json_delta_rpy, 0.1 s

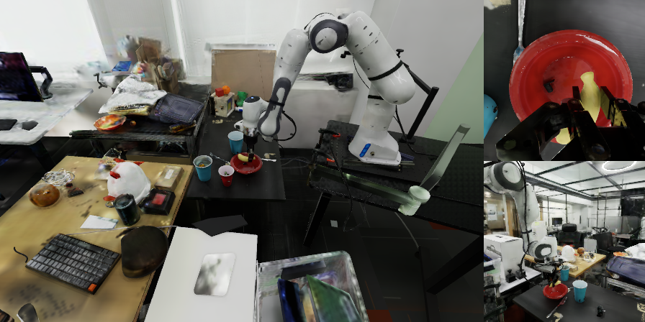R 530 106 93, 0 0 -100, -42 91 0, 24. Camera 201 1063 926, 28 -71 -64, -93 -37 0

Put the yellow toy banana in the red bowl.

{"arm": {"position": {"x": -0.4, "y": -0.2, "z": -8.7}, "grip": 0.00}}
